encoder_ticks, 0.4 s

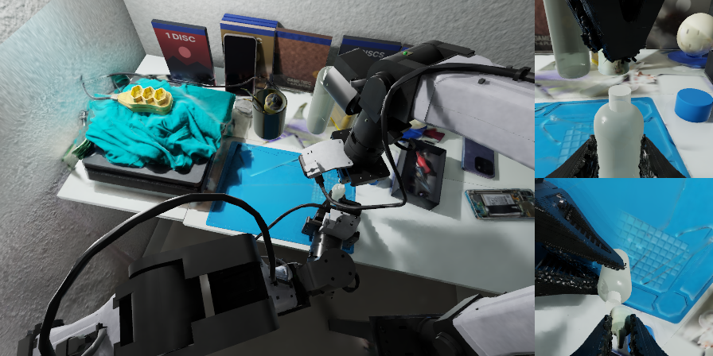R joints 26 99 79 -69 1 -75, 282 -170 105, 2 -1 -100, 98 20 2, 13. L joints -76 144 70 69 -56 -3, 266 -166 41, 94 -34 -5, -34 -94 -1, 25. Camera 48 -1 549, 47 -3 -88, -4 -100 2
2349,3172,2942,1267,2055,1190,13,1185,3683,2843,2838,1408,2018,25

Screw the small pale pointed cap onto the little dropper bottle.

2349,3172,2928,1269,2054,1201,0,1185,3683,2843,2838,1408,2018,19
